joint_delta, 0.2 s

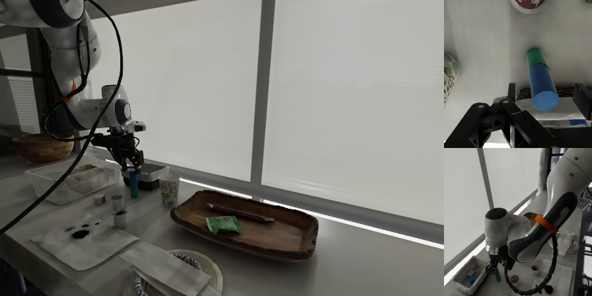R joints 23 29 5 -109 -14 149 31, 599 315 121, 19 3 -98, -12 99 0, 66. Camera 0 -457 445, 84 48 -23, 50 -86 4

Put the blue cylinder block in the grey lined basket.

R503520496522495498501500
